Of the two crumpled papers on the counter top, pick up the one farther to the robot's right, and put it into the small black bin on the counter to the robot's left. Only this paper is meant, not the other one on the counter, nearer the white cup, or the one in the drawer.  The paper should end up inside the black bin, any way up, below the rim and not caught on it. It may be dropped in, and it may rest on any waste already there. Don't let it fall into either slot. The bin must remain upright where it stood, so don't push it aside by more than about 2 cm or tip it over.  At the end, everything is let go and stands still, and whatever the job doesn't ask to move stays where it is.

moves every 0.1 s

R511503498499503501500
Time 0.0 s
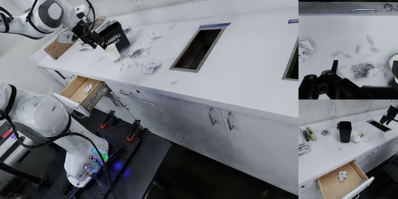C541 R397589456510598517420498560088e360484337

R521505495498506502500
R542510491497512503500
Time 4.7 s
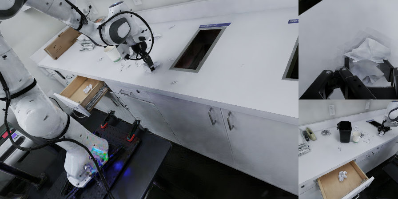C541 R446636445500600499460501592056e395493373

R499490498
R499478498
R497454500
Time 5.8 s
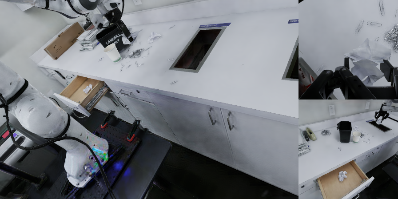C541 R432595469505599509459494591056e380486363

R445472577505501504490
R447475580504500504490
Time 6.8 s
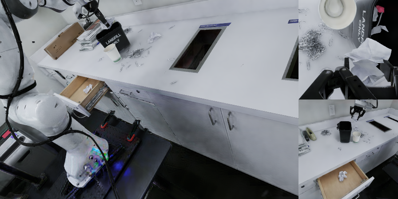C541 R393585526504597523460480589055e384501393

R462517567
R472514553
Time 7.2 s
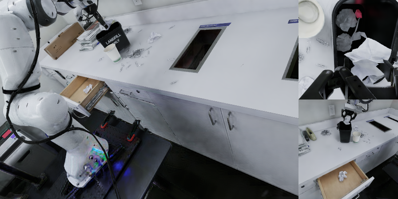C541 R384591540503597524460479589055e383512405

R492500518
R495497509
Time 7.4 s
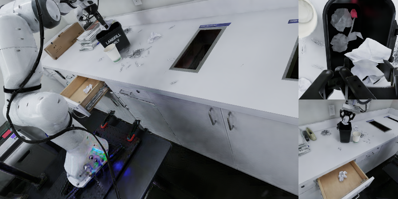C541 R384591543503597524461479590055e382515408

R496495504
R495495501
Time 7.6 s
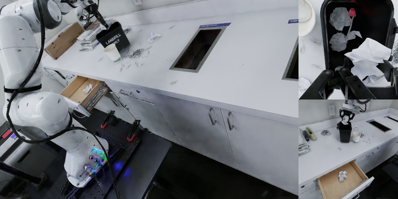C541 R384591544503597524461479590055e382516408

R494496500
R494498500
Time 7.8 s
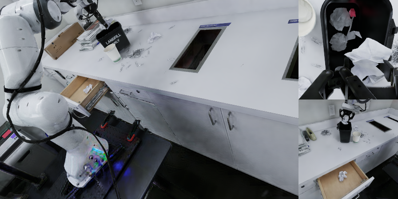C541 R384590544503597523461480590055e382516409

R496500500
hold
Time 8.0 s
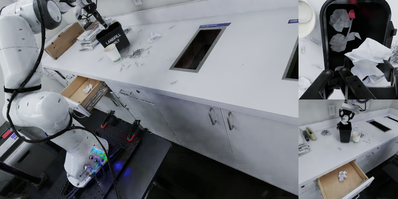C541 R383590544503597523460480590055e381516409

hold
hold
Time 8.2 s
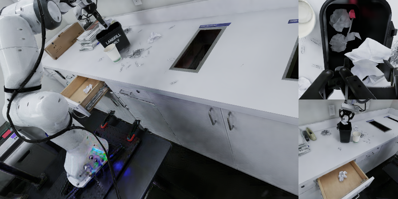C541 R383591544503597522460481590055e381516409

hold
hold
hold
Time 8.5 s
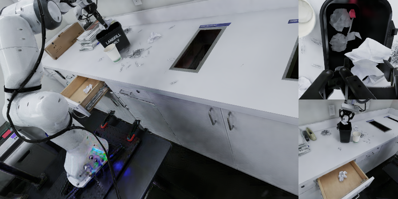C541 R383591544503597522460481590055e381516409

R499499499500499501533
R499498499500499501533
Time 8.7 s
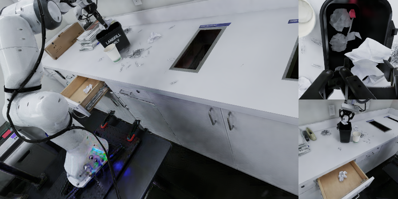C541 R383591544503597522460481590059e381516409

R499497499500499501533
R499496499500499501525
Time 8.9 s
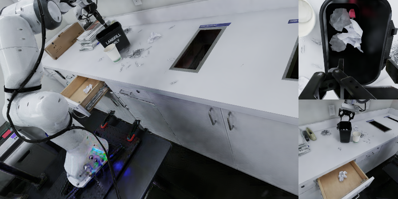C541 R383590544503597523460481590077e381516409

R498490497500499501516
R498484495500499501507
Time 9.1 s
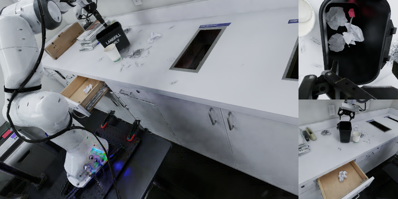C541 R383590544503597523460480590088e381516409

R497471491
R496459487
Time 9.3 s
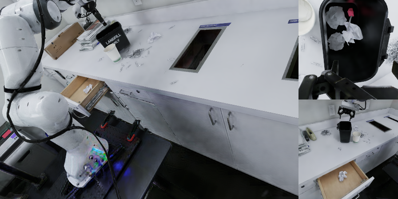C541 R383586544503597523461480590088e381515408

R496452485
R496451484
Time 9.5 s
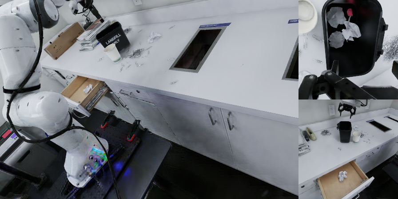C541 R383581543503597523461480590088e381514407

R496461486
R497472488
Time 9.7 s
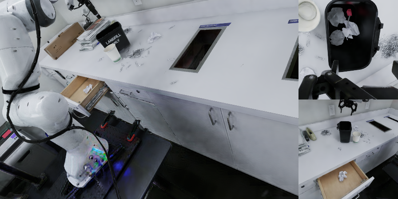C541 R383573541503597523461480590088e380511405

R497485491
R498494493
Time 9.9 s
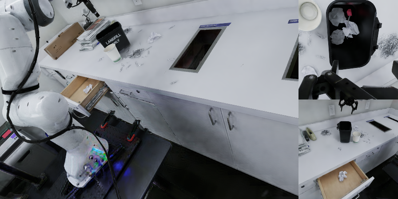C541 R383570540503597523460480590088e380511405

R498498495
R498499495
R498499495
R498499496
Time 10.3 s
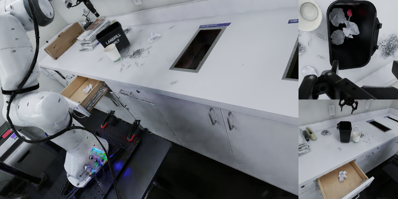C541 R383570540503597523460480590088e380510405

R498499496
R499499496
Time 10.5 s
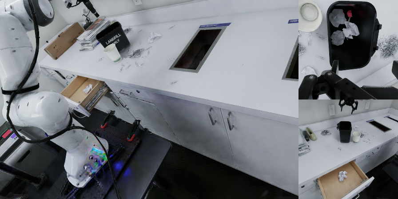C541 R382570540503597523460480589088e380510404

R500499496
R501500496
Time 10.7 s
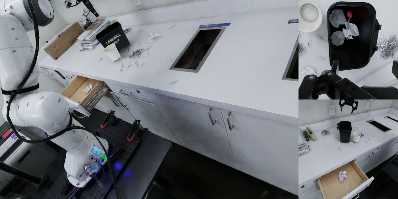C541 R382570540502597523460480589088e380510404

R501501497
R500501497
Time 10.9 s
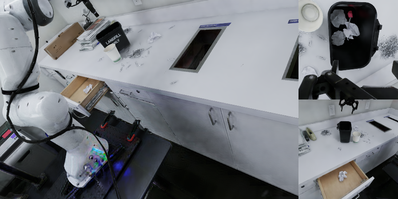C541 R382570539502597523460480589088e380510404

hold
hold
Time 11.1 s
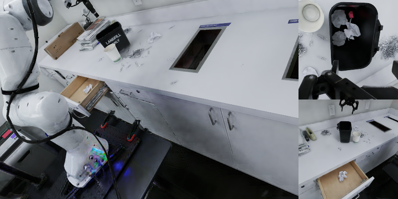C541 R382570539502597522460481589088e380510404

hold
hold
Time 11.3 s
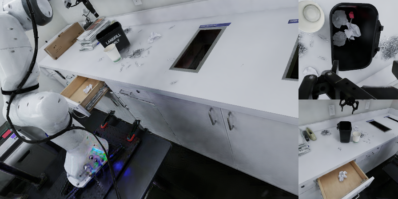C541 R382570539502597522460481589088e380509403

R500500502
R501500503
R501500503
R500500503
R500500503
R500500503
R500500502
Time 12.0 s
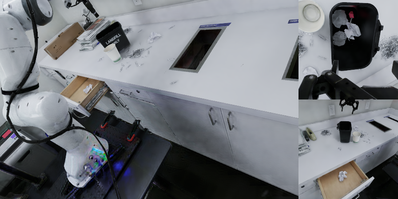C541 R382570539502597522460480589088e380509403

R500500502
hold
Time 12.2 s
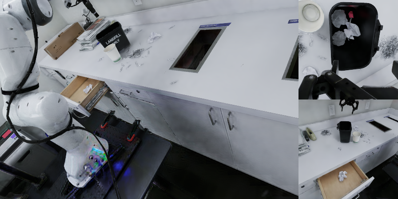C541 R382570539502597523460480589088e380509403

hold
hold
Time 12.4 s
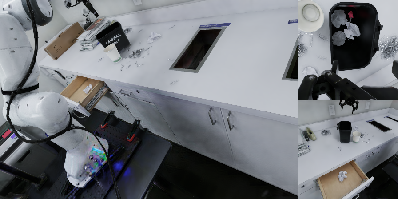C541 R382570539502597523460480589088e380509403

hold
hold
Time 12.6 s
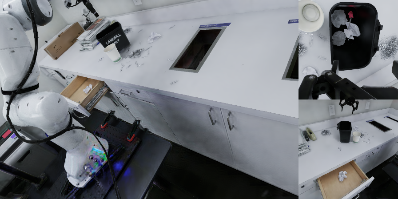C541 R382570539502597523460480589088e380509403

hold
hold
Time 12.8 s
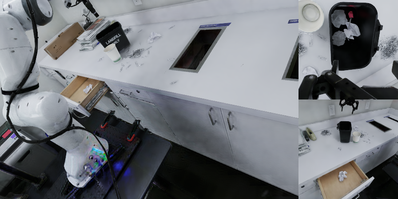C541 R382570539502597523460480589088e380509403

hold
hold
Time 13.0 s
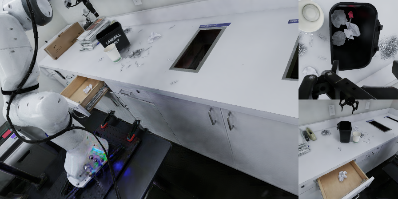C541 R382570539502597523460480589088e380509403

hold
hold
